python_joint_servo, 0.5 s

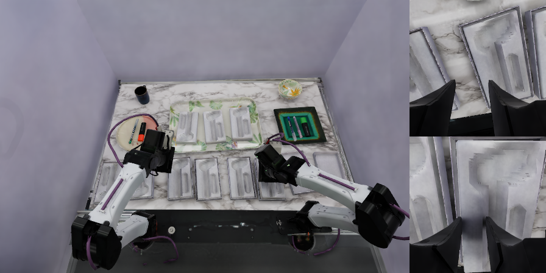R joints 40 66 36 -36 16 40, 188 -176 46, 47 4 -88, -4 -100 -7, 31. L joints -19 64 48 -46 -2 -4, 232 234 110, 47 -12 -88, -25 -97 0, 45. Camera -151 58 962, 51 1 -86, -4 -100 -3
right.servo_j([0.699, 1.152, 0.620, -0.625, 0.279, 0.692])
right.gripper.move(0.031)
left.servo_j([-0.324, 1.109, 0.843, -0.796, -0.035, -0.066])
left.gripper.move(0.045)

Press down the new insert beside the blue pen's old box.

right.servo_j([0.719, 1.189, 0.686, -0.683, 0.310, 0.708])
right.gripper.move(0.046)
